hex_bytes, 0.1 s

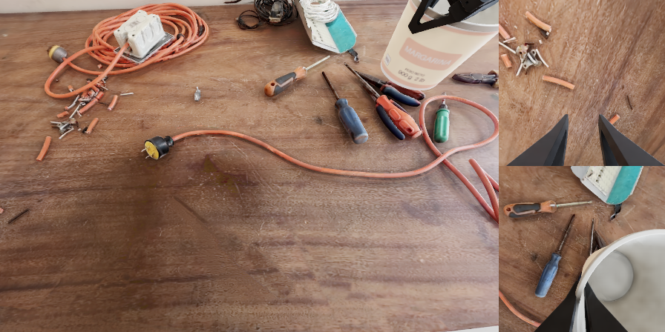R 243 171 333, -16 90 41, 86 -8 50, 5. L -374 260 183, 11 99 6, 41 1 -91, 32. Base. Camera 340, 0 87 50, 100 0 0

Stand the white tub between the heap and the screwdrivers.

87F75F805826825795FFF7D38358167E67EC860B00800800800
